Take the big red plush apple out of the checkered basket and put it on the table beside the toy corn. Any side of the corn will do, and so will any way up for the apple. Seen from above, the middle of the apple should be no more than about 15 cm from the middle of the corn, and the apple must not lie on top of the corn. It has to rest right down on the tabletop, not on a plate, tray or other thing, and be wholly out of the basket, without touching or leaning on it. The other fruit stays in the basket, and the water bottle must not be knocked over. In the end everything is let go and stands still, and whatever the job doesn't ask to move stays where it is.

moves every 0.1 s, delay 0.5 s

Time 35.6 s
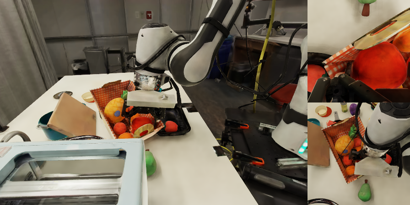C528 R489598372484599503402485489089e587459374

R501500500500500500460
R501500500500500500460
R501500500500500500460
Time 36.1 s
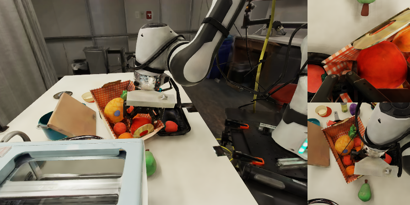C528 R488598372484599503402485489071e587459374

hold
hold
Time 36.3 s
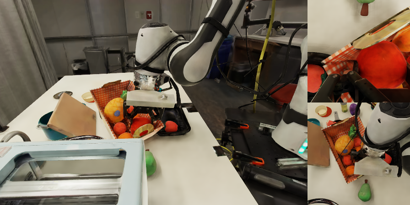C528 R488598372484599503402484489070e587459374

hold
R501493500
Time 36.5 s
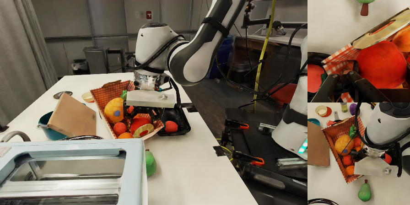C528 R488598372484599503402484489070e587459374

R501485500
R501469500
R501454500
R503437500
R504426500
R506427501
R507433501
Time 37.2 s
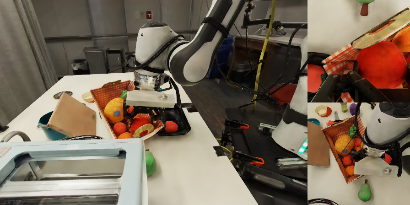C528 R488598372484599503402484489070e588459374

R508455500
R508475499498498499490
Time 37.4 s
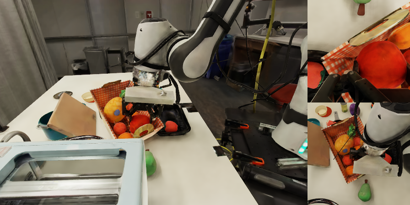C528 R487593372484599504402484490070e590458373

R506490498498498498490
R506498498498498498490
